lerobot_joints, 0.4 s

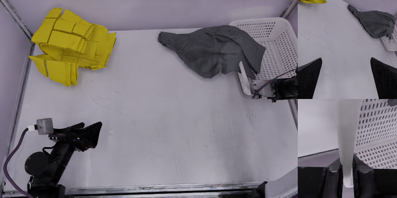R joints -21 107 76 -43 -8 -113, 389 -469 81, 32 2 -95, 95 4 32, 12. L joints -1 26 7 11 18 -35, 255 230 166, 94 -33 -12, -19 -77 61, 88. Camera 35 32 856, 40 0 -92, -3 -100 -1
{"right_j1.pos": -21.5, "right_j2.pos": 106.6, "right_j3.pos": 76.4, "right_j4.pos": -43.1, "right_j5.pos": -7.8, "right_j6.pos": -112.8, "right_grip.pos": 14, "left_j1.pos": -1.0, "left_j2.pos": 25.7, "left_j3.pos": 7.0, "left_j4.pos": 10.8, "left_j5.pos": 18.5, "left_j6.pos": -34.6, "left_grip.pos": 100}

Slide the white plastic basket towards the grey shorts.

{"right_j1.pos": -20.6, "right_j2.pos": 91.2, "right_j3.pos": 60.1, "right_j4.pos": -40.9, "right_j5.pos": -5.5, "right_j6.pos": -105.5, "right_grip.pos": 0, "left_j1.pos": -1.0, "left_j2.pos": 25.7, "left_j3.pos": 7.0, "left_j4.pos": 10.8, "left_j5.pos": 18.5, "left_j6.pos": -34.6, "left_grip.pos": 100}
